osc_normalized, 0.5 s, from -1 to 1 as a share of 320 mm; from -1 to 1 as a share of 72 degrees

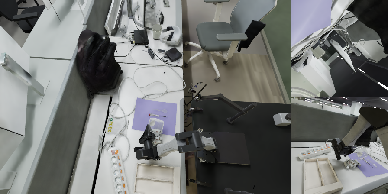R 408 -96 134, 29 -95 -14, 74 13 66, 6. Camera 415 208 1155, 2 -45 -89, -100 -6 0

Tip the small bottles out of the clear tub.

[0.006, -0.071, 0.004, -0.007, -0.003, 0.005, 1.00]
